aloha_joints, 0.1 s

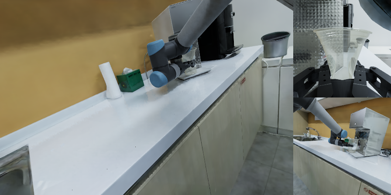R joints -192 -47 77 -30 -195 180, 654 -249 90, 4 -100 0, -100 -4 0, 37. Camera 199 468 239, 75 -58 -33, -66 -70 -27
[-3.356, -0.816, 1.339, -0.520, -3.398, 3.138, 0.44]

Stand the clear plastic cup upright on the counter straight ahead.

[-3.356, -0.836, 1.326, -0.493, -3.399, 3.138, 0.44]
